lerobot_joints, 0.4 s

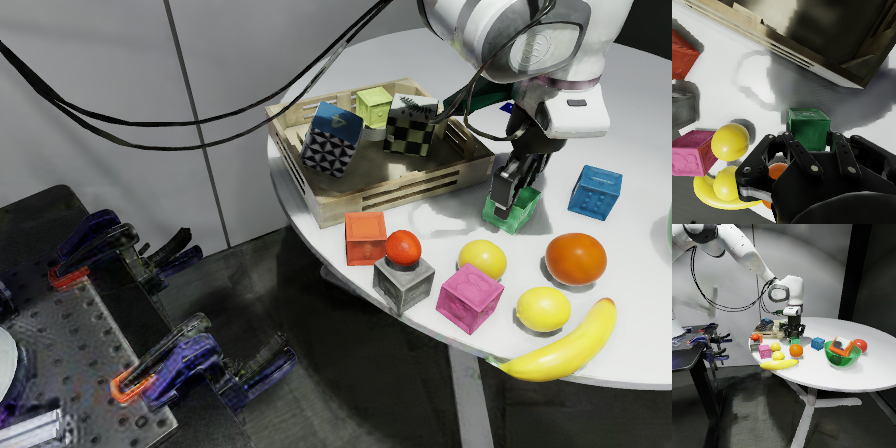R joints -3 55 -14 -85 18 139 61, 679 -186 32, 0 0 -100, 100 7 0, 51. Camera 155 -388 490, 47 53 -71, 75 -66 0
{"j1.pos": -3.2, "j2.pos": 54.8, "j3.pos": -14.4, "j4.pos": -85.5, "j5.pos": 18.1, "j6.pos": 138.6, "j7.pos": 60.9, "grip.pos": 58}

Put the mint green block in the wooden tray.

{"j1.pos": -2.2, "j2.pos": 51.0, "j3.pos": -15.7, "j4.pos": -87.2, "j5.pos": 17.6, "j6.pos": 136.4, "j7.pos": 61.6, "grip.pos": 13}
